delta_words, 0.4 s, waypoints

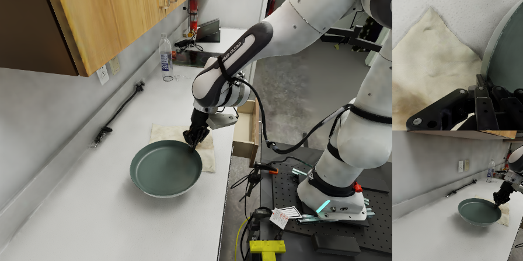R -17 588 557, -28 92 -27, -66 -39 -65, 3. Camera 870, 0 66 75, 100 0 0

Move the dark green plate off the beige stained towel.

R left 18 up 3 near 73 cw 2 close 3
